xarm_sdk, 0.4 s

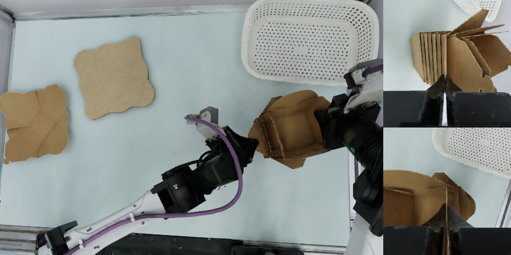R 384 -372 301, 71 30 -64, 27 -95 -15, 1. L 332 -252 160, 64 -49 -59, 19 -65 74, 2. Camera 295 -193 872, 10 13 -99, 2 -99 -13
right.set_servo_cartesian([384.4, -371.8, 300.7, -166.8, -48.8, 5.7])
right.set_gripper_position(9)
left.set_servo_cartesian([332.0, -251.5, 160.2, 128.6, -18.8, 38.2])
left.set_gripper_position(18)

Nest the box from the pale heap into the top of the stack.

right.set_servo_cartesian([388.3, -366.8, 260.5, -179.6, -48.0, 17.3])
right.set_gripper_position(0)
left.set_servo_cartesian([331.9, -251.2, 160.4, 128.7, -18.8, 38.2])
left.set_gripper_position(0)
